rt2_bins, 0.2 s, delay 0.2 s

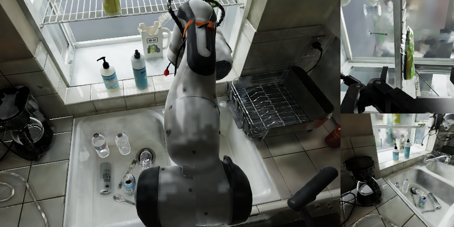R 821 -182 448, 99 -9 -9, 9 -2 100, 87. Camera 61 36 885, 59 -7 -80, -13 -99 -1

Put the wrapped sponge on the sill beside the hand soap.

0 127 128 129 129 128 128 1
